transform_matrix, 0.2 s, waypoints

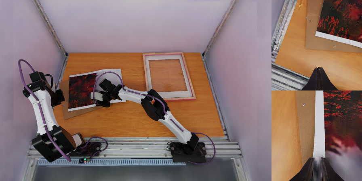R 280 253 33, -11 71 -70, 98 19 4, 9. L 210 421 201, 23 10 -97, 43 -91 0, 0. Camera -163 4 967, 51 -1 -86, 0 -100 1
right matrix: -0.157 0.982 -0.106 0.280 0.682 0.186 0.708 0.253 0.715 0.039 -0.698 0.033; gripper: 0.009
left matrix: 0.876 0.425 0.229 0.210 0.412 -0.905 0.103 0.421 0.251 0.004 -0.968 0.201; gripper: 0.000

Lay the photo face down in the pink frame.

right matrix: -0.198 0.976 -0.091 0.280 0.634 0.198 0.748 0.261 0.748 0.090 -0.658 0.063; gripper: 0.000
left matrix: 0.880 0.416 0.228 0.209 0.402 -0.909 0.108 0.420 0.252 -0.004 -0.968 0.202
